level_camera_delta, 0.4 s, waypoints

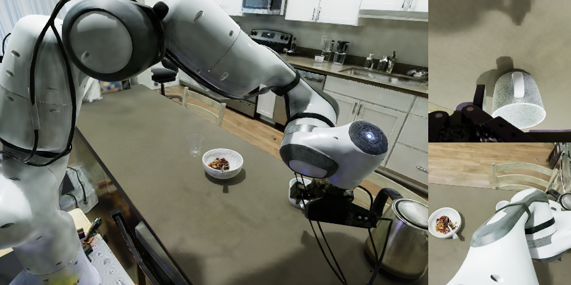R 298 496 539, 8 88 46, -98 0 18, 87. Camera 617, 1 49 87, 100 -3 0

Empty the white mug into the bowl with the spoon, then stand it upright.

done
